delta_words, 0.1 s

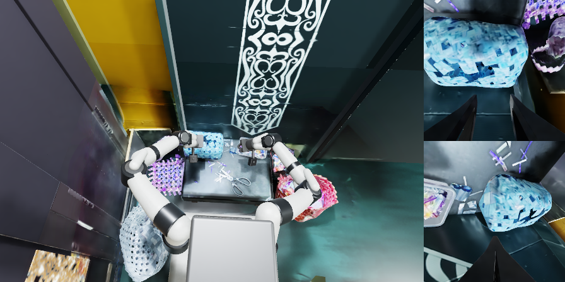R 150 1169 649, -53 79 30, -83 -43 -35, 0. L -94 1149 664, -1 91 42, -100 0 -1, 39. Camera 1340, 0 86 51, 100 0 0

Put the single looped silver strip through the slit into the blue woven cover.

R left 3 up 4 near 2 ccw 1 tipleft 2 L left 1 up 2 tipaway 0 open 1
